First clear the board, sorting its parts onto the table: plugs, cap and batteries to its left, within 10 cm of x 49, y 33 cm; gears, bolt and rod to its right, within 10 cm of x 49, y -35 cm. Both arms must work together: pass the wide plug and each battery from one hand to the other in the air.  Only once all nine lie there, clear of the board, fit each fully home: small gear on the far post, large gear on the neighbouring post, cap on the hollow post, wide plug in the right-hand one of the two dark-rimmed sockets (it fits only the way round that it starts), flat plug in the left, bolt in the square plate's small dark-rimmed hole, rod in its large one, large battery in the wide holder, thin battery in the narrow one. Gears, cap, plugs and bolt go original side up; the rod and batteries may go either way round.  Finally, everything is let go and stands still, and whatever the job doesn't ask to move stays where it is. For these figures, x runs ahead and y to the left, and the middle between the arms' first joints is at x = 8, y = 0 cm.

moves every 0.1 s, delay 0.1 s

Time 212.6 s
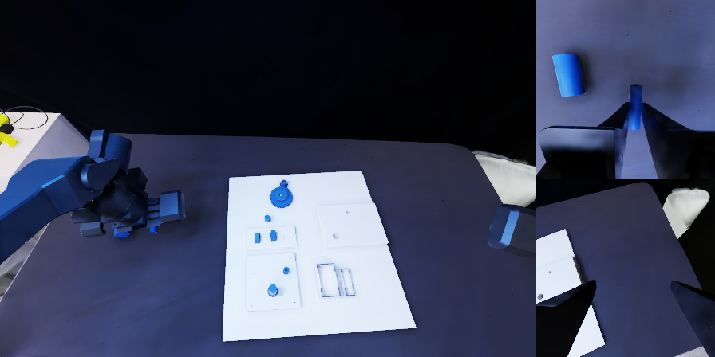C557 R599589280518585550594501465085 L432621299496599517598500520011

hold
hold
hold
hold
L503500502
L514500505500501499490
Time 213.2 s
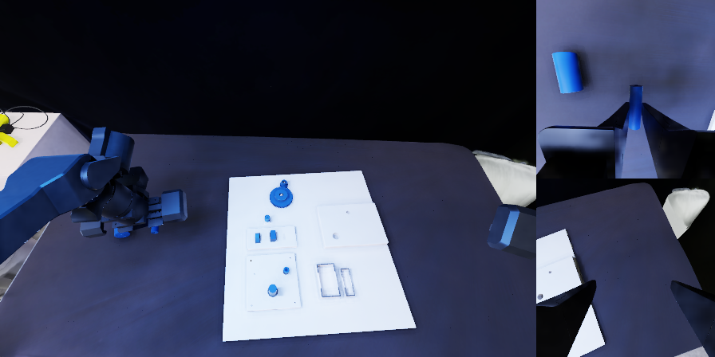C557 R599589280518585550594501465085 L432621299496599517598501520011

L529500509
L544500511500502499490
L557500511
L569501508499502499490
L579501503498503499490
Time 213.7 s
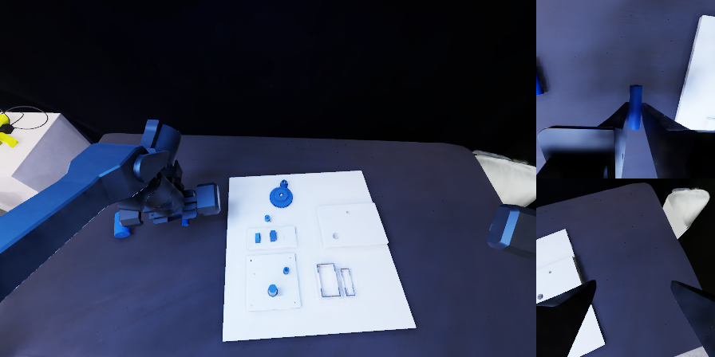C557 R599589280518585550594501465085 L455621304498599517599499517011

L586502496498503500490
L591502488499503500490
L594503478500503500490
L592504469
L587505462500503500490
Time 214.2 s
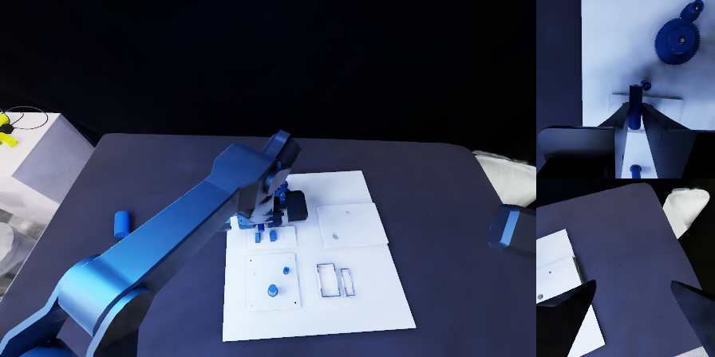C557 R599589280518585550594501465085 L501623297498599515599500511011

L579506456
L568506453501502500490
L558505454501503500490
L546505460
L532503469
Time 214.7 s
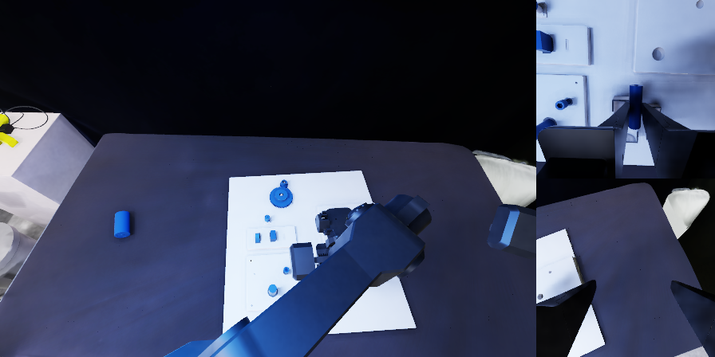C557 R599589280518585550594501465085 L534625275499599517600500506011

L518502481500501500490
L506501492
L501500499
hold
hold
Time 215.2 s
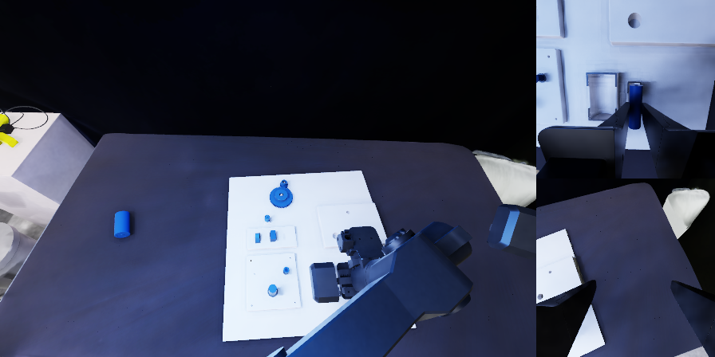C557 R599589280518585550594501465085 L539626270499599517600500506011

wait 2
L500501500
L500503500
L499505500
L500506500
L500505500
L500504499
L500504499
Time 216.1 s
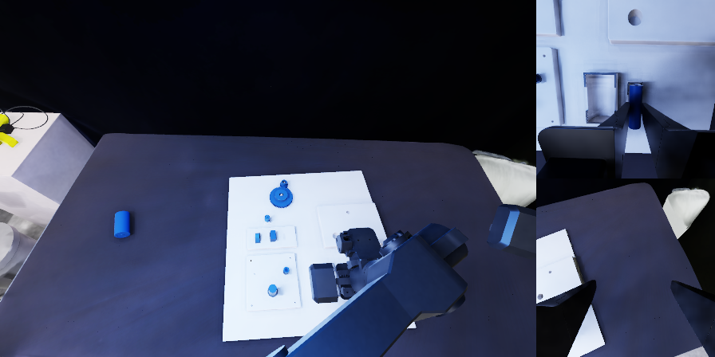C557 R599589280518585550594501465085 L538628270499599517600500506011

L500504499
L501503500
L500504500
L500503500
L500504499
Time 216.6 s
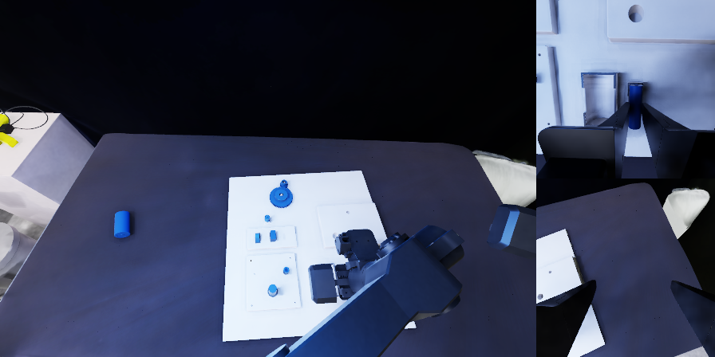C557 R599589280518585550594501465085 L538630270499599517600500506011

L499504499
L500503498
L500503498
L500503499
L500503500
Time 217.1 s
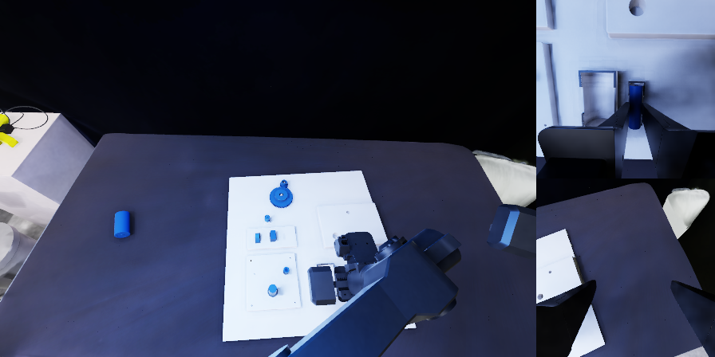C557 R599589280518585550594501465085 L538631270499599517600500506011

L500505500
L500505500
L500504500
hold
hold
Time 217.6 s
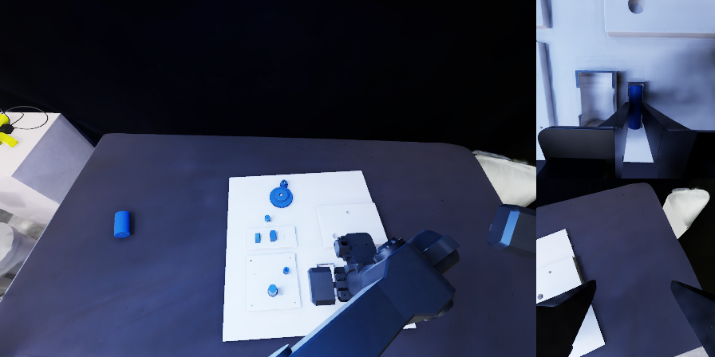C557 R599589280518585550594501465085 L538632270499599517600500506011

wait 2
L500500500500500500514
L500498500500500500509
L500498500500500500508
L499499500500500500495
L500492500
L499487500
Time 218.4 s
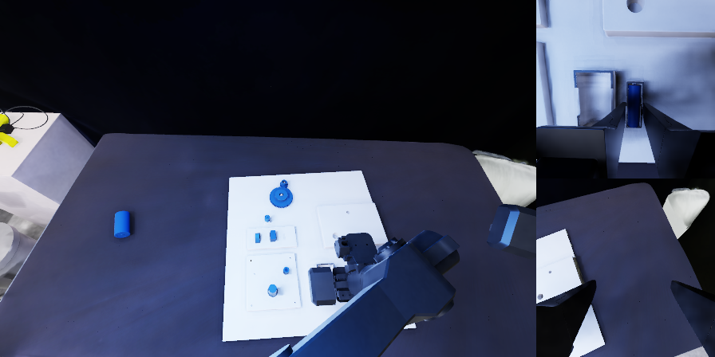C557 R599589280518585550594501465085 L539632270499599517600500506018

L482474504500499500534
L465466508501498500534
L474476507501498500520
L492492502
hold
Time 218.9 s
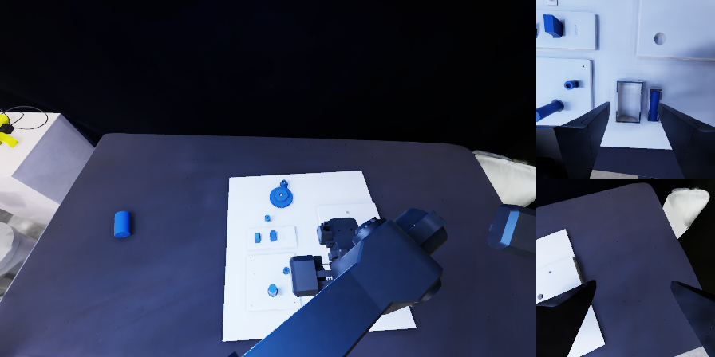C557 R599589280518585550594501465085 L530622272498598518600500508052

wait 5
L497500503
L490500510
L480501522499499500500
L469501532499498500500
L458502540499497500500
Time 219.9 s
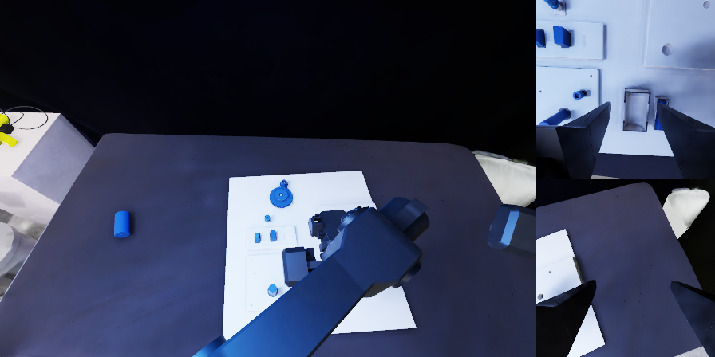C557 R599589280518585550594501465085 L522622280498599516599500510052

L447502545499497500500
L436502547499496500500
L427502546500496501500
L419502542500495500500
L412503537500495500500
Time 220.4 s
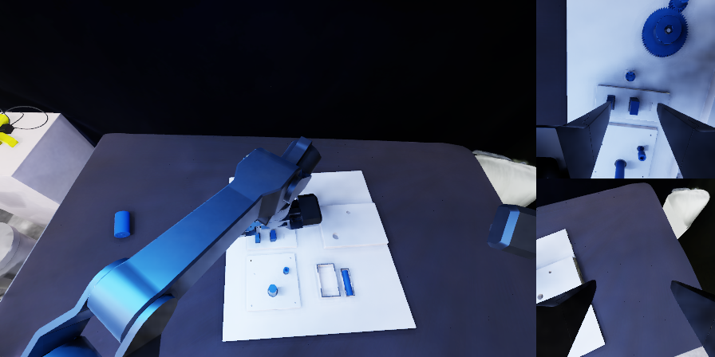C557 R599589280518585550594501465085 L489623302497599515598501517052

L407503529500495500500
L405503521500496500500
L406503512501496501500
L409503504501496501500
L414503496501496501500
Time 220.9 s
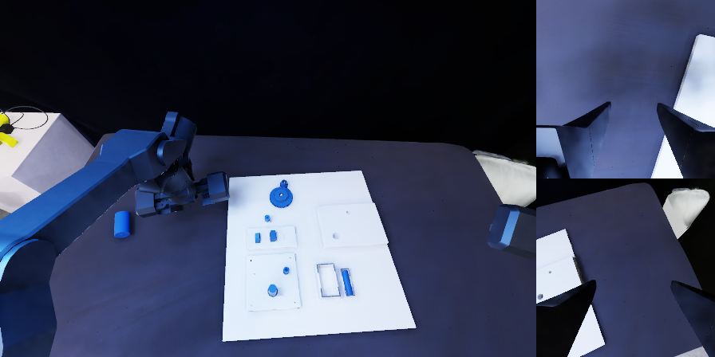C557 R599589280518585550594501465085 L442624311495599515597501525052

L421502490501496501500
L430503486501496500500
L442502484
L453502485500498501500
L467501487
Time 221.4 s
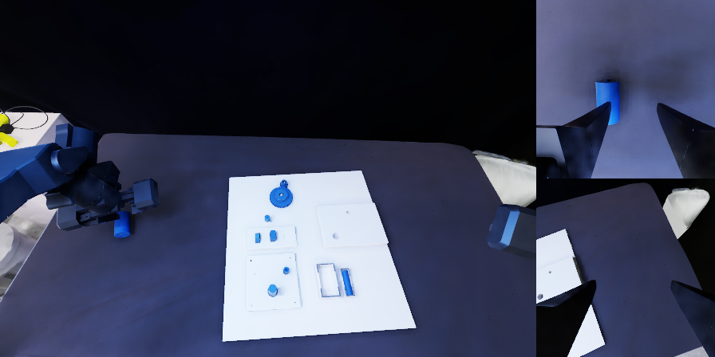C557 R599589280518585550594501465085 L409625304495599516595500531052

L481501492501499501500
L493500497
hold
hold
hold
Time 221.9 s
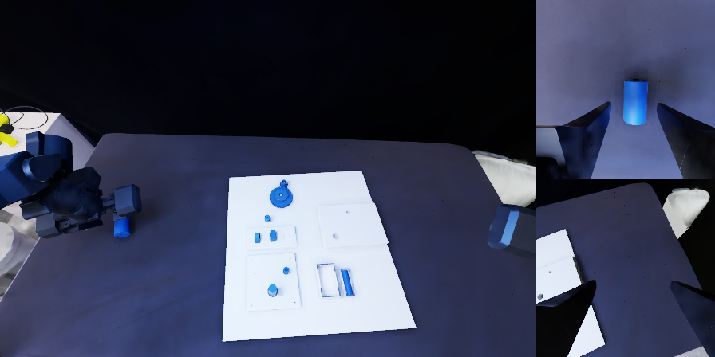C557 R599589280518585550594501465085 L404625302494598517595501532052

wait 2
L502505500
L504509501499499500500
L502513501
L500515500
L499515500
L500509500
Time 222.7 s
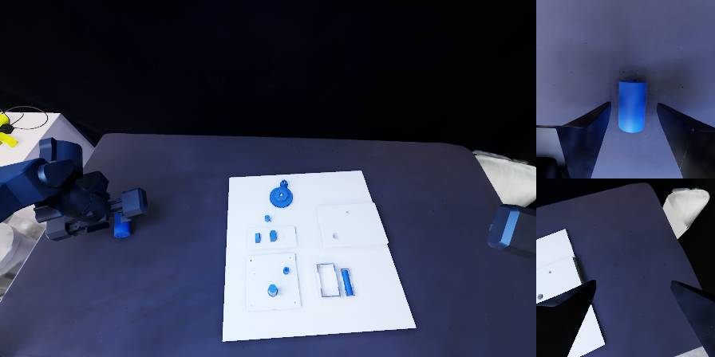C557 R599589280518585550594501465085 L406631303494599516594500533052

L500504500
L500501501500500500460
L499500501500500500460
L499499501501500500463
L499500500501500500473
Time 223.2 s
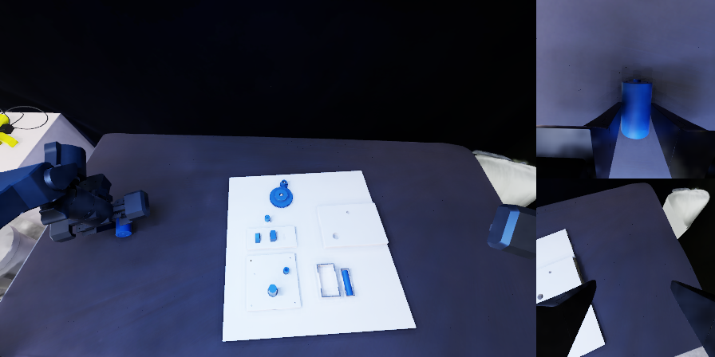C557 R599589280518585550594501465085 L406632303494599516594500533028

L500500500500500500473
L500500500500500500473
L500495500
L500490500
L513481497
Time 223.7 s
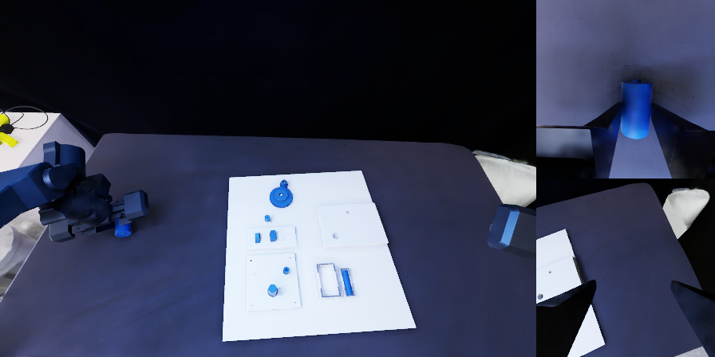C557 R599589280518585550594501465085 L406631303494599516594500533028

L526475493500502500490
L534472491
L533473490500502500490
L519484494
L506494498
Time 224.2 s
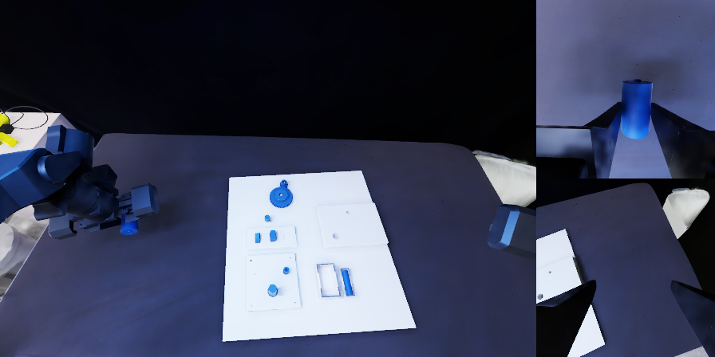C557 R599589280518585550594501465085 L419618299495598517595500530028

hold
hold
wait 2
L504501501
L515501505499501500490
L530501509499502499490
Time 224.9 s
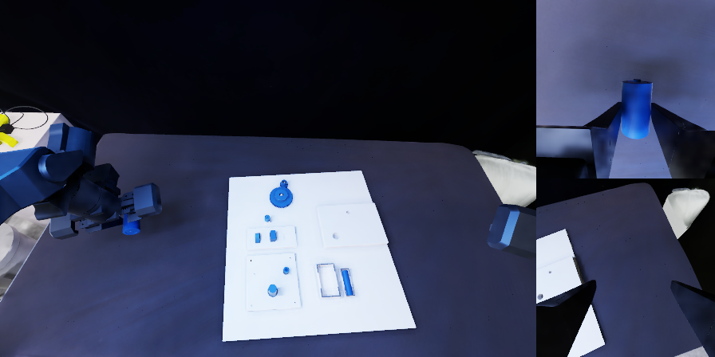C557 R599589280518585550594501465085 L421619300495599516596500529028

L546501512500503499490
L560501512500504499490
L572502509499504499490
L582503504499504500490
L590503496499505500490
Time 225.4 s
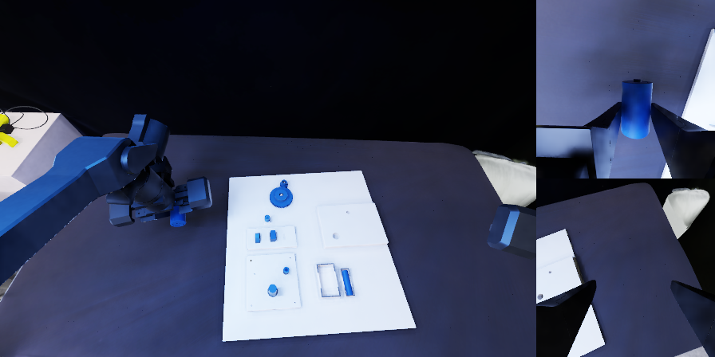C557 R599589280518585550594501465085 L452620305497599515597500523028

L594503487500505500490
L594504478500505499490
L592504469500505500490
L587504461500505500490
L579503457501505500490
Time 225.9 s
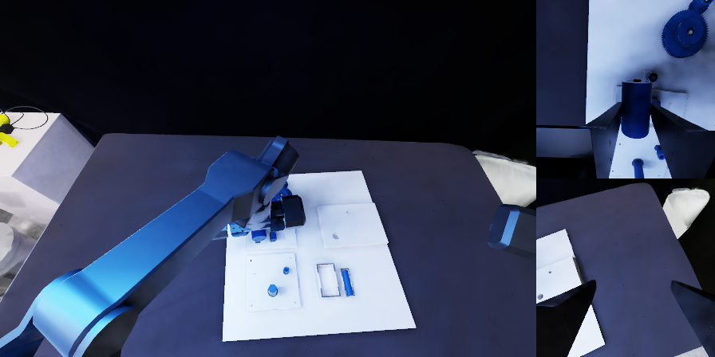C557 R599589280518585550594501465085 L499622293498599515599500513028

L570503454501505500490
L557503456501504500490
L545502460500503499490
L532502469500502499490
L518501482
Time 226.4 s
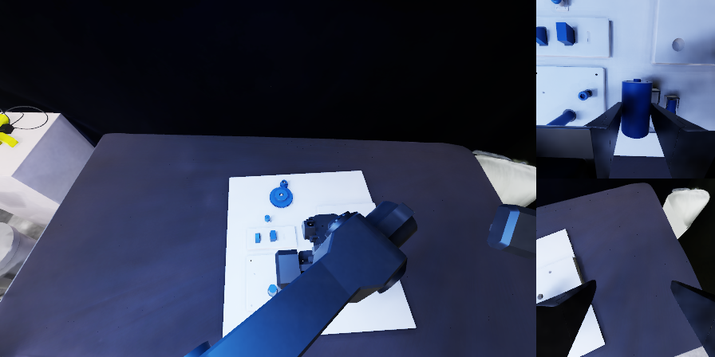C557 R599589280518585550594501465085 L526624272499599517600500506028

L507500493
hold
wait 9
L499502500
L499504500
L500504501
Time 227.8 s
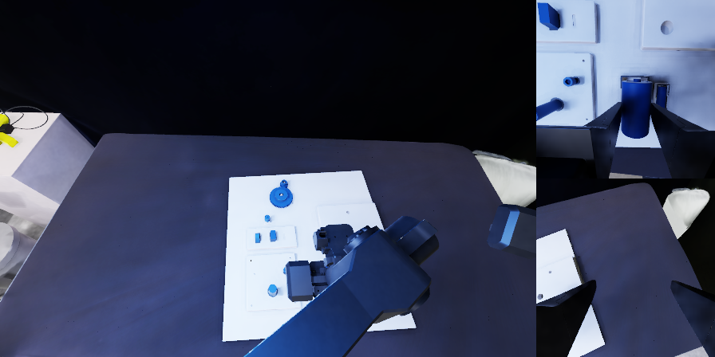C557 R599589280518585550594501465085 L528624270499599517600500506028

L500504501
L500503500
L500503500
L500503500
L500504499
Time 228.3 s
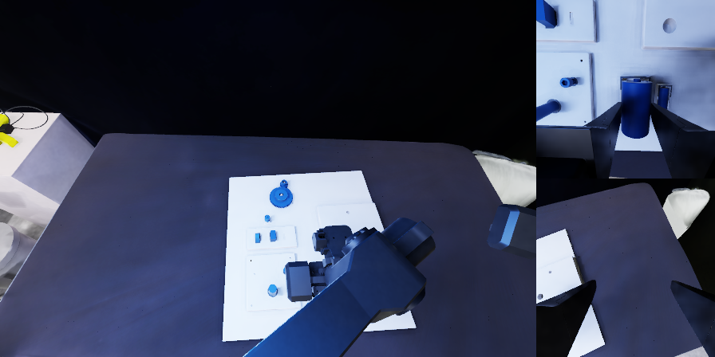C557 R599589280518585550594501465085 L528626271499599517600500506028

L500503498
L500504498
L500504499
L500504500
L500504500
